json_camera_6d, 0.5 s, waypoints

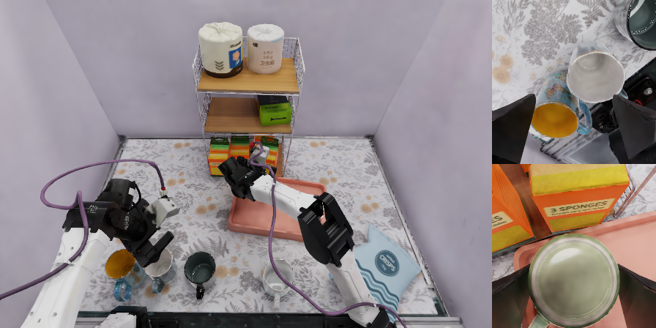R 43 54 964, 36 -27 89, 92 30 -27, 86. L -267 219 716, 25 39 89, 68 58 -45, 90. Camera 862, 0 -64 -77
{"right": {"position": [0.043, 0.054, 0.964], "rotation": [0.190, -0.915, -0.356, 0.915, 0.297, -0.273], "gripper": 0.086}, "left": {"position": [-0.267, 0.219, 0.716], "rotation": [0.688, -0.716, 0.116, 0.680, 0.581, -0.447], "gripper": 0.090}}

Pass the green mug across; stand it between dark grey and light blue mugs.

{"right": {"position": [0.049, 0.038, 0.931], "rotation": [0.198, -0.910, -0.365, 0.912, 0.307, -0.271], "gripper": 0.045}, "left": {"position": [-0.243, 0.204, 0.717], "rotation": [0.637, -0.766, 0.087, 0.683, 0.508, -0.526], "gripper": 0.090}}
